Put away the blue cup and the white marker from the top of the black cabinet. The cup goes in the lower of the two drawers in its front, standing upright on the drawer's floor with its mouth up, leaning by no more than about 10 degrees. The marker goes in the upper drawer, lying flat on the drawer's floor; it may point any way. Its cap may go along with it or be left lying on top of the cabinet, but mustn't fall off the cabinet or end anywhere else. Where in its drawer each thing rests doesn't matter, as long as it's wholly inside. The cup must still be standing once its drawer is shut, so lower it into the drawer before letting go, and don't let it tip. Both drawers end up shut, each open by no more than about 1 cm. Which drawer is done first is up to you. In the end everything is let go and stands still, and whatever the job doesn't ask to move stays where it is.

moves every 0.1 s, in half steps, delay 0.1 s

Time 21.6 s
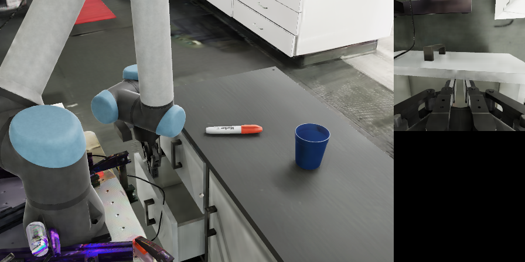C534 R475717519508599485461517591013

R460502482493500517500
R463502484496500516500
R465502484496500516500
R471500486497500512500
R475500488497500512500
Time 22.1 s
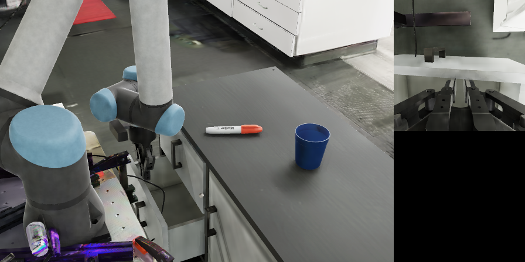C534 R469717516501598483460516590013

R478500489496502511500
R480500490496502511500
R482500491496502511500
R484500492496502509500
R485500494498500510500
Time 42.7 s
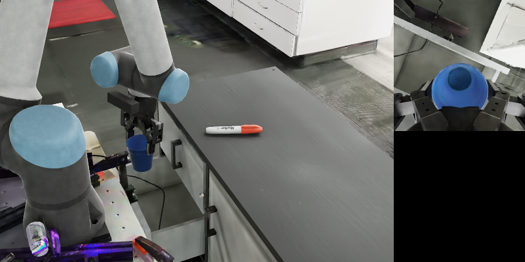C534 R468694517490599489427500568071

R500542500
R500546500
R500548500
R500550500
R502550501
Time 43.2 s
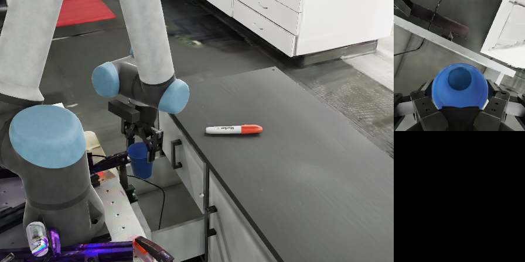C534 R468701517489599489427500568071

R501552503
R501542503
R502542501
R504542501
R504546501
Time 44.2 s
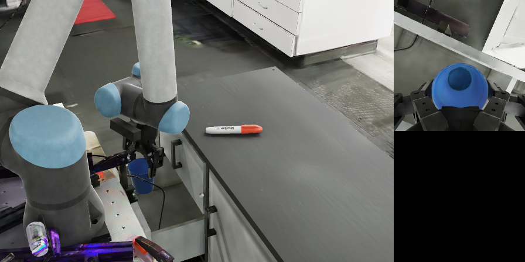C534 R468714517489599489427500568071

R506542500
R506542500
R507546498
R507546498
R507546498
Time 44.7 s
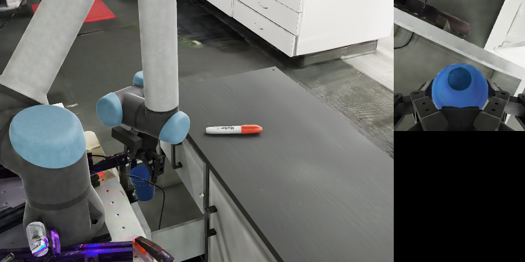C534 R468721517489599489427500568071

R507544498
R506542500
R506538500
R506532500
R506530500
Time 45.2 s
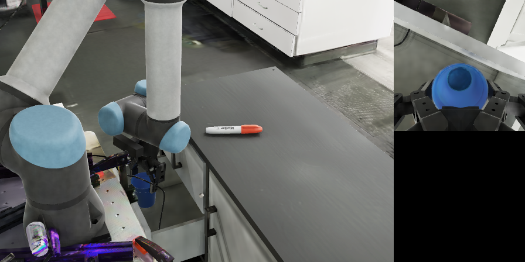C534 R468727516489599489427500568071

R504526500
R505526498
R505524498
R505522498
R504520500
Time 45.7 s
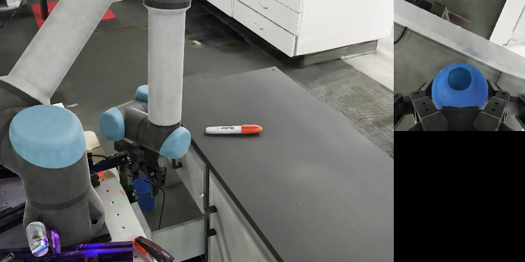C534 R469730516489599489427500568071

R504518500
R504516500
R506516500
R506514500
R506514500
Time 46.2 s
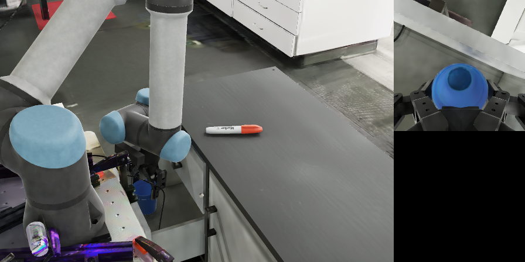C534 R469732516489599489427500568071

R504512500
R504512500
R504510500
R504510500
R504510500
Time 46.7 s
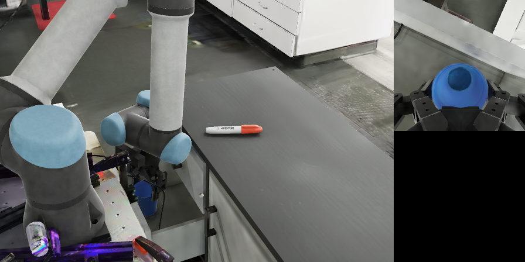C534 R469733516489599489427500568071

R504510500
R504510500
R504512500
R504512500
R505512498
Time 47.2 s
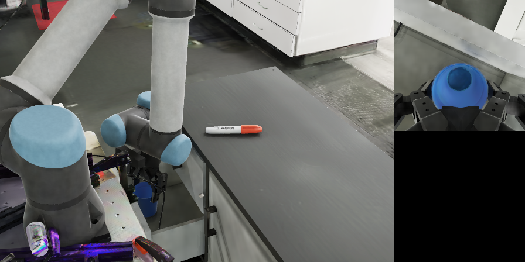C534 R469735516489599489427500568071

R505510498
R504508500497500501514
R504506500498500499514
R504504500498500499514
R503504499498500499514
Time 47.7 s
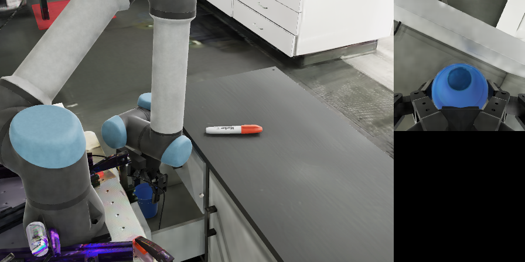C534 R469736516489599488427500568077

R503502499500500500508
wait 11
R497476503
R492454503
R490432505
R487418506
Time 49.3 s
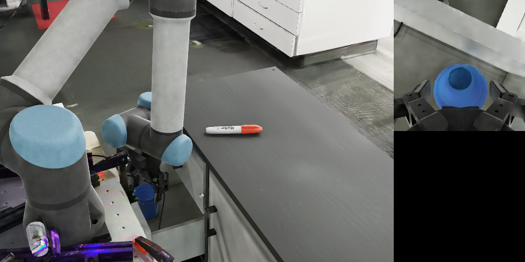C534 R469733516489599488427500568085

R483412506496506500486
R480410507493512502486
R474412507486520503462
R470412505481528503463
R466416506479534505460
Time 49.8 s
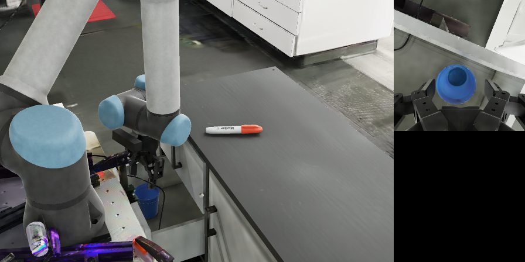C534 R467720517487598485431502572070

R463416507476538506460
R455426506474536505460
R447436505473534504463
R445454504474524501476
R445470504477518499480
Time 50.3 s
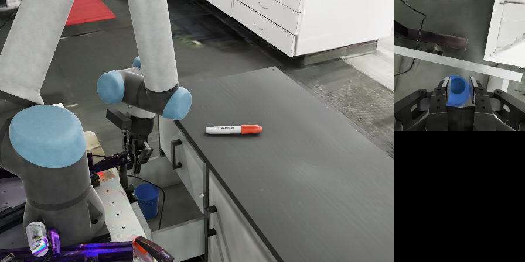C534 R460709517481595475445511583015

R445482502479510498494
R448490501479508498500
R450494502481506499500
R461496502486504499500
R461500502486502499500
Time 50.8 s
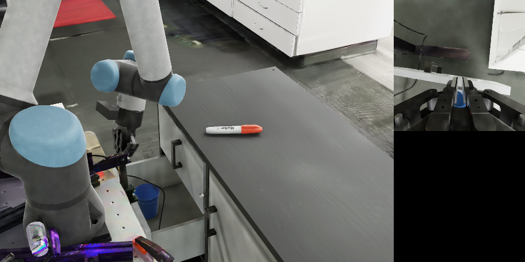C534 R452707517480592466449520584009

R461502500484502498500
R457504500482502497500
R453506499482502497500
R464506499486502499500
R468514498488502497500
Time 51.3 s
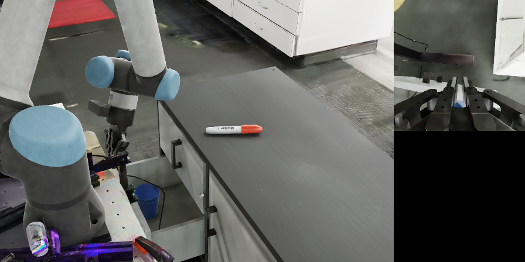C534 R446708517480589459451527583009

R475524499490502498500
R483534500492500499500
R489542500494500498500
R496546500
R499546502496498499500
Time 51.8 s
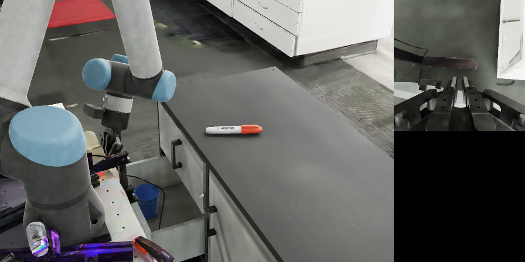C534 R443712517480587456452531582009

R514536503501498492500
R526526506503498486500
R538516508507500481500
R536510508507500483500
R538506506507500481500
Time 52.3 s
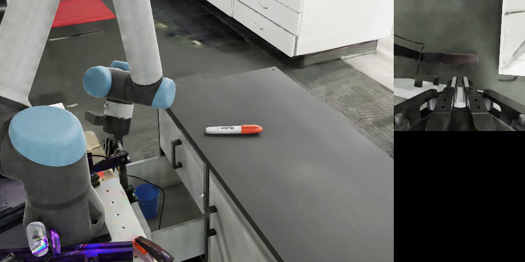C534 R446716518485589457453532582009

R540504507507500481500
R545502507508500480500
R548502508509500478500
R552500510509500478500
R546500509508500480500
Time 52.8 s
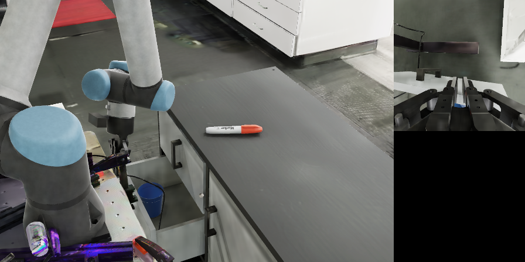C534 R452717519494592461456533584009

R546500509508500480500
R546500509508500480500
R550500509511500478500
R552500510511500478500
R553500508511500477500
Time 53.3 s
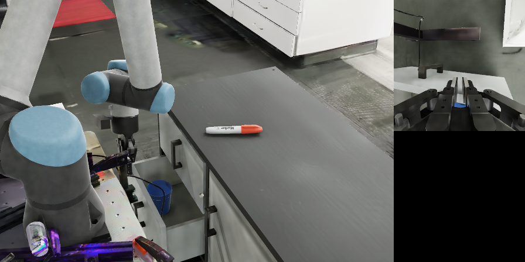C534 R459716521504594465459533585009

R545500507508500480500
R545500507508500480500
R547500506508500480500
R549500506509500478500
R551500507509502476500
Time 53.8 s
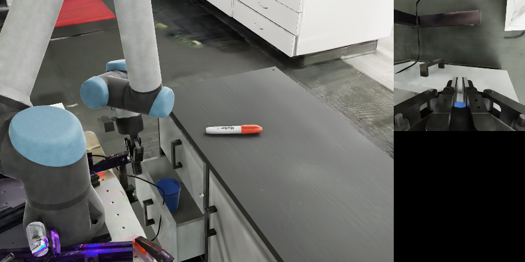C534 R466716522514594470463533587009

R551500507509502476500
R551500507509502476500
R548500504509500476500
R546500503509500478500
R542502503506500479500
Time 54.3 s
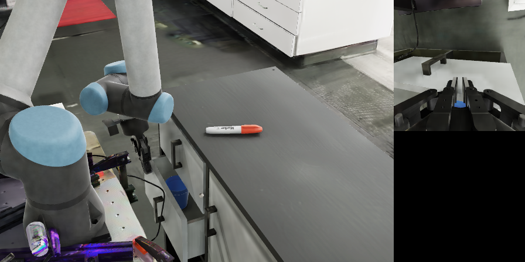C534 R473716523525594475467532589009

R538502502505500481500
R533502502505502483500
R532500502504502484500
R528500500503502486500
R525500501503500488500
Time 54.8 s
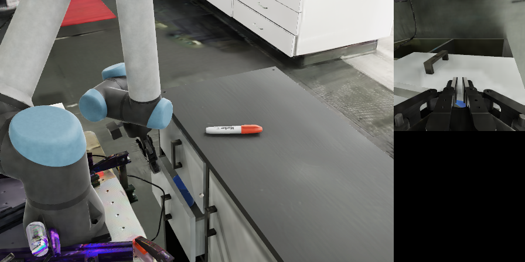C534 R478716524533592478470533590009

R523500501503500488500
R522500500502500490500
R520500499502500490500
R518502498503500493500
R515502500503500493500
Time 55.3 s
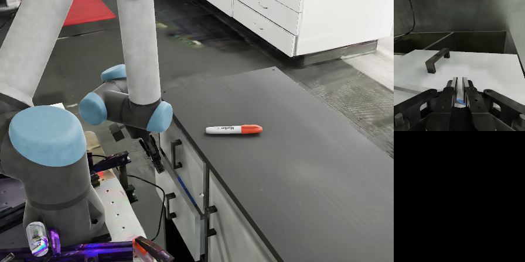C534 R481716524538590479472533590009

R515502500503500493500
R513502499501500492500
R511500500
R511500500
R509500499
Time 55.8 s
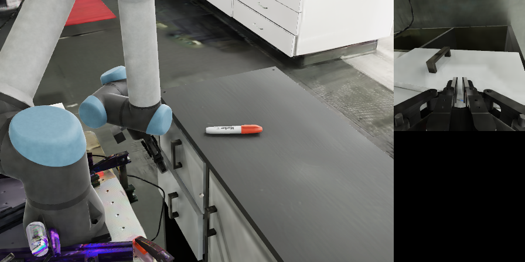C534 R482716524541589480473533591009

R508500501
R510500502501500496500
R510500502
R512500503
R512500503
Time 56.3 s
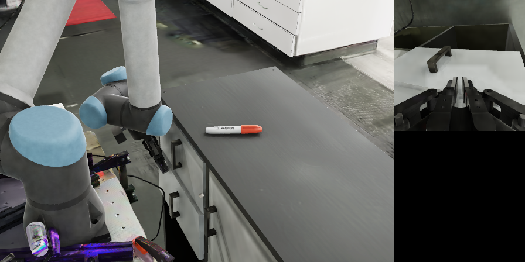C534 R483716524542589481473532591009

R513500501
R513500501501500496500
R511502500
R508502501
R506502500
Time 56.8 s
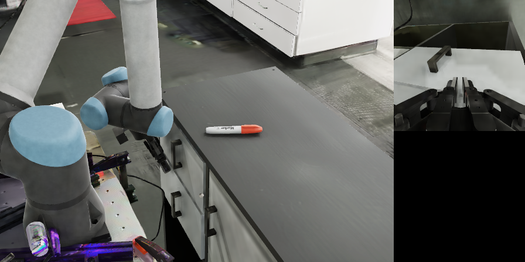C534 R485716525543588481473532591009

R504500500
R504500500
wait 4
R484486492500500511500
R469472481498498521500
R462452472500498528500
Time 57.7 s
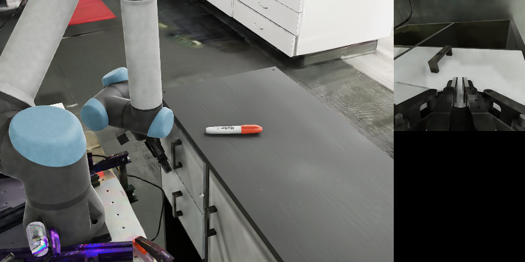C534 R485716524542589481473532591009

R457438466503496531500
R467412463510496530500
R476390458514496529500
R483366455521494528500
R489350451523494528500
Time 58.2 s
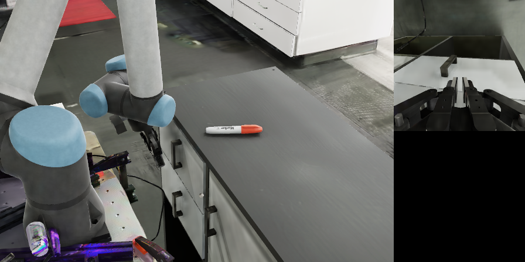C534 R480704519528595485467524591009

R498346445526494527512
R505346444527494525512
R513364445524494520534
R519382447522494515533
R524414460518496509522
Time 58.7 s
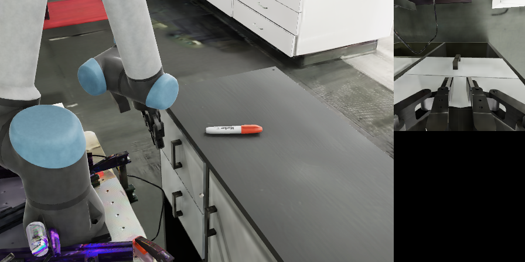C534 R482682511516599498462508592022

R527442470515498506521
R523464481509498504506
R521484489508498501500
R521496495506498500500
R522502498
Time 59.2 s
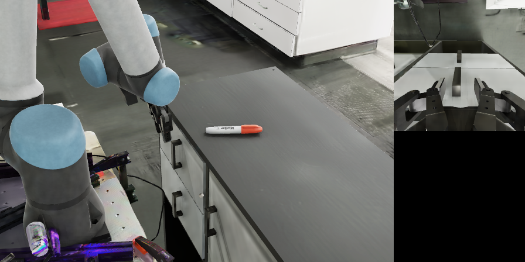C534 R486675507514599504461502592042

R519504501
R514510501
R510514502
R507516503
R505516504
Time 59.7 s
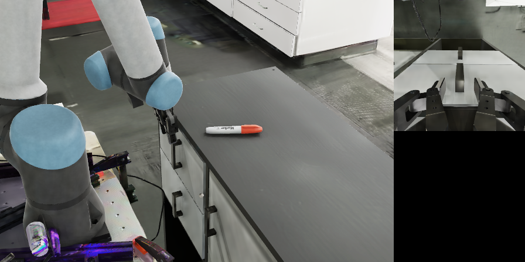C534 R489676507515599505461501592042

R503516503
R503514503
R503514503
R503512503
R501510503
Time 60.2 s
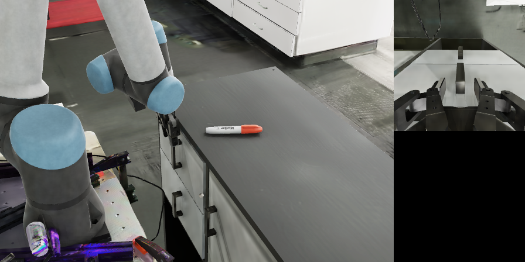C534 R490678507515599505461501592042

R500510504502500501494
R500508504502500501494
R500508504502500501494
R499508504
R499508502
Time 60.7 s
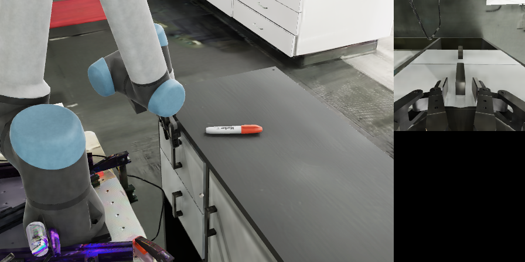C534 R490680507515599505461501592036

R499508502
R499508502500500500493
R497508501500500500493
R497508503500500500493
R497508503
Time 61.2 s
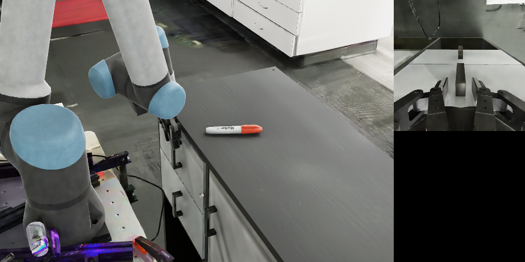C534 R491681507515599505461501592029

R499508504
R499506504
R497504503
R497502503
hold
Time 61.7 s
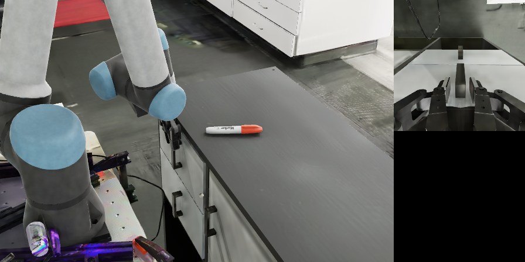C534 R491682507515599505461501592029

hold
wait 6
R499500497502500501491
R496500499502500501491
R494500498502500501491
R495500496
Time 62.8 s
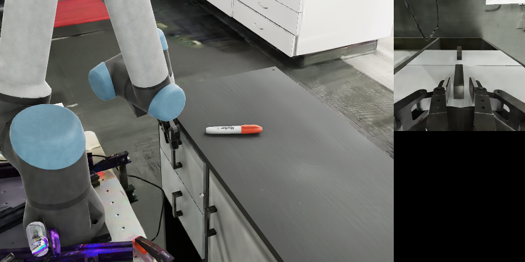C534 R490682508514599506461500592020

R495500496500500500494
R495500496500500500494
R495500496500500500494
R493498495
R488494491
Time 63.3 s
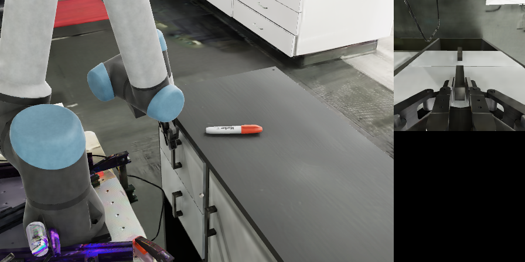C534 R489682507514599506461500592016

R483494489499500502500
R474494485499500504500
R468494483
R466494482499500504500
R464494482499500504500
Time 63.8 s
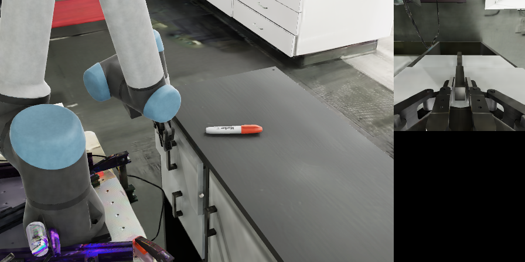C534 R485682505512599505461500592016

R462494481499500504500
R464494482
R464494482497500503500
R462494481497500503500
R464494482497500503500
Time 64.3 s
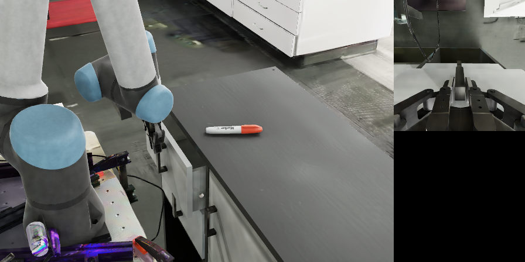C534 R479682503509600504460500592016

R464494482499500504500
R462494481499500504500
R464494482499500504500
R464494482499502504500
R462494481497502503500
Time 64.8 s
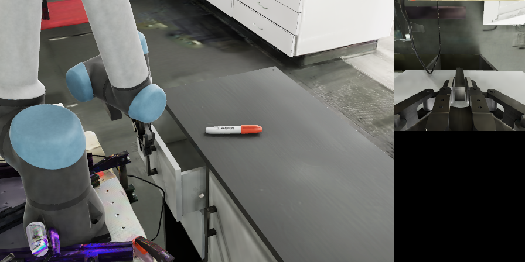C534 R473682500505600503460499592016

R464494482497502503500
R464496482497500503500
R464496482
R466496482499500504500
R474496485
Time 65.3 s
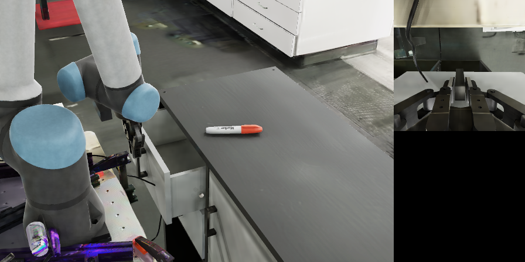C534 R466682497503600502460500592016

R475496486
R477496487497500501500
R477496487497500501500
R479496488
R481496488497500501500
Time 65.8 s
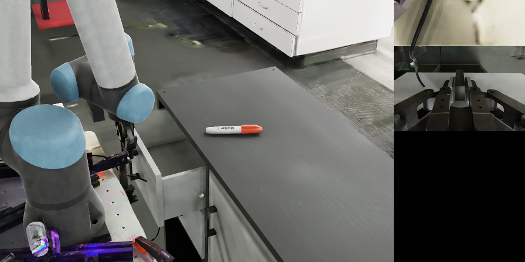C534 R462682495501600501460500592016

R483496489
R485496490
R487496490499500502500
R488496491
R488498491
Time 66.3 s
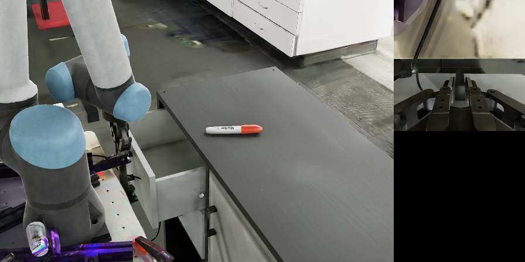C534 R459682494499600500460500592016

R490498492
R492498493
R492498493
R492498493498500499500
R494498493
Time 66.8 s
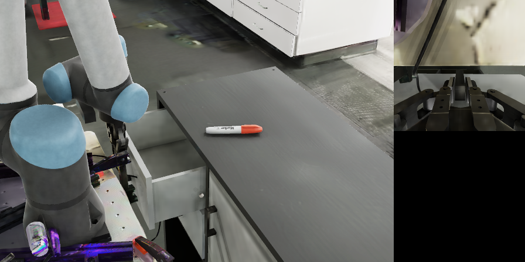C534 R457682493498600500460499592016

R494498493
R496498494
R496498494
R496498494500500500500
R496498494
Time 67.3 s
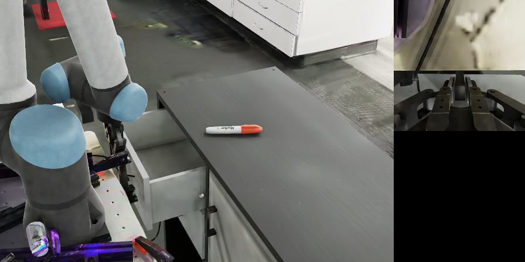C534 R456682493498600500460500592016

R496498494
R496498494498500499500
R496498494
R496498494
R496498494498502499500
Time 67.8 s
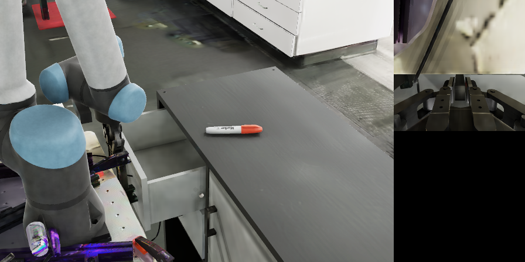C534 R455682492497600500460499592016

R498498495498502499527
R500498496500500500527
R501498496500500500527
R501498496500500500526
R501498496500500500512
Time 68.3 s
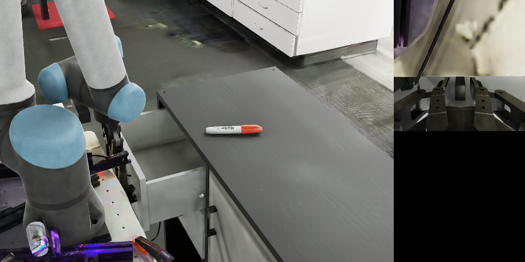C534 R454682492497600499460499592043

hold
hold
hold
hold
hold
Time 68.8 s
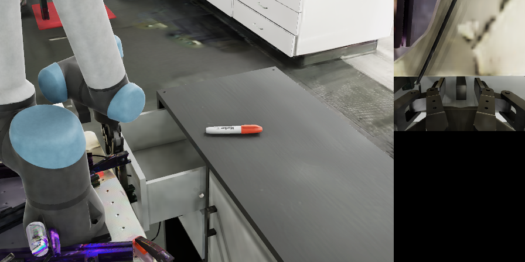C534 R455681491497600499461499592042

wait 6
R501476503
R501450503
R502428505
R504416506
R513416505
R521422506
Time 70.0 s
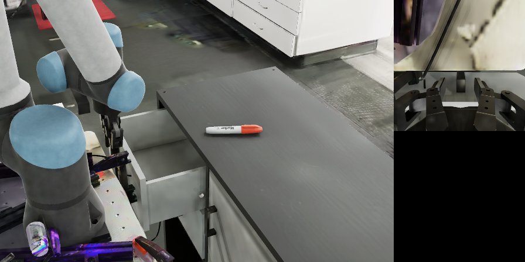C534 R455673492497600499461500592042

R546424507
R570424508
R595418509
R614412510
R627406511500500500507
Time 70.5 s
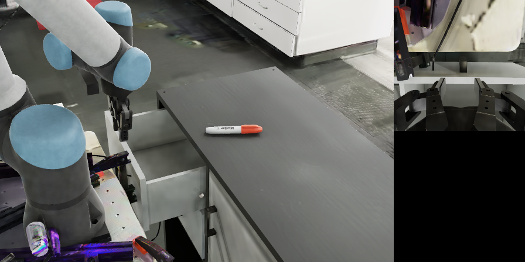C534 R464662493497600499460500592042

R633402511500500500507
R604424509501500498507
R572446507501500498507
R542468503
R521482502
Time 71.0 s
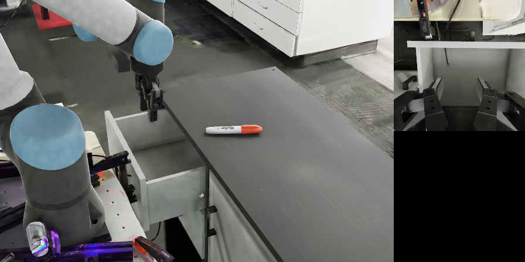C534 R479651494497600499460500592049

R510490502
R506494500
R504496501
hold
hold
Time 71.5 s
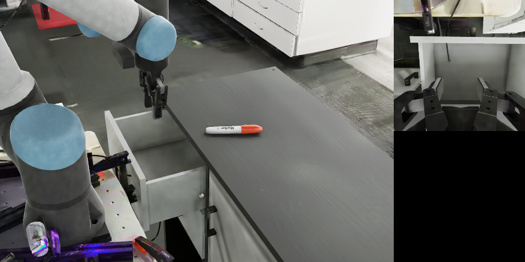C534 R481649495498600499460500592050

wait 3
R517502505499506502500
R568502518499518502500
R638506531499536504500
R712518536498552506500
R761532531499562508500
R716532520500552506500
